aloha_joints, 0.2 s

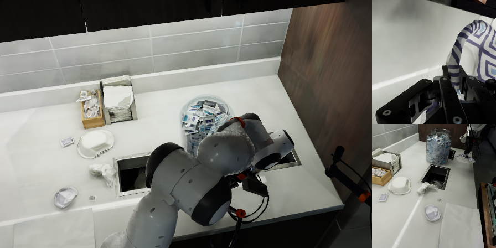R joints -64 20 11 -114 20 92 -71, 327 -271 103, -9 73 -68, -13 66 73, 15. Camera -359 -95 1322, 63 -8 -77, -13 -99 0
[-1.114, 0.348, 0.199, -1.991, 0.344, 1.602, -1.232, 0.18]

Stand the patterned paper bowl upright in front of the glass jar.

[-1.109, 0.529, 0.180, -1.797, 0.282, 1.534, -1.243, 0.17]
